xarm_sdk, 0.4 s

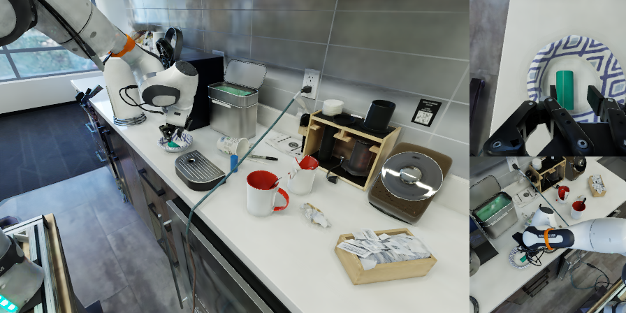R 577 232 65, -2 48 -88, 99 12 4, 45. Camera 241 -588 511, 53 66 -54, 78 -62 1
arm.set_servo_cartesian([576.8, 232.4, 65.4, 177.2, -28.7, 98.3])
arm.set_gripper_position(436)

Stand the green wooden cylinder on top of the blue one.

arm.set_servo_cartesian([575.4, 237.9, 60.8, 180.0, -30.1, 96.5])
arm.set_gripper_position(443)
